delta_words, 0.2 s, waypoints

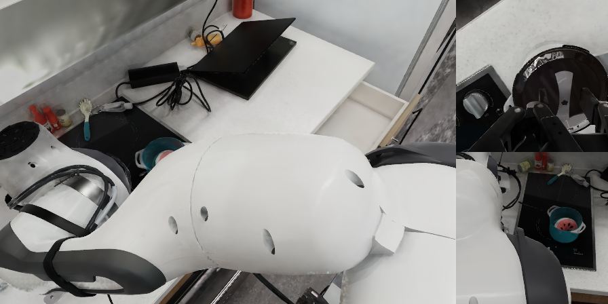R -269 664 253, -1 100 -3, -95 -1 -32, 40. Camera 767, 0 80 60, 100 0 0

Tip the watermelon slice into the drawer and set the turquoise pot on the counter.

R left 1 away 1 tipaway 0 close 1
